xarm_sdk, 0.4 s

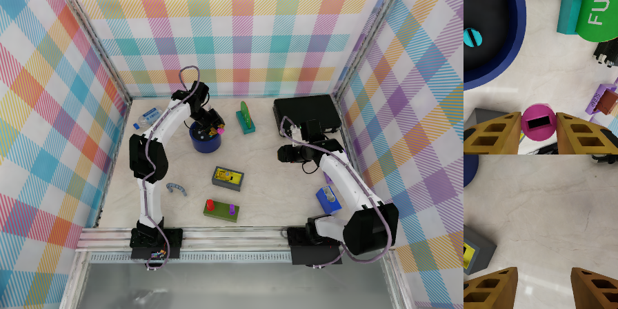R 282 -208 170, 41 31 -86, 18 -95 -26, 43. L 415 63 169, 10 -51 -86, 34 -79 51, 27. Camera -172 1 967, 50 1 -87, -1 -100 -1
right.set_servo_cartesian([282.0, -208.0, 169.9, -163.4, -26.5, 3.0])
right.set_gripper_position(394)
left.set_servo_cartesian([414.6, 63.4, 169.2, 149.3, 5.6, 20.2])
left.set_gripper_position(250)

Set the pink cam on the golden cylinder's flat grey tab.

right.set_servo_cartesian([303.9, -155.4, 182.9, -146.9, -30.5, -3.6])
right.set_gripper_position(403)
left.set_servo_cartesian([404.1, 45.7, 209.1, 134.8, 14.3, 18.9])
left.set_gripper_position(0)
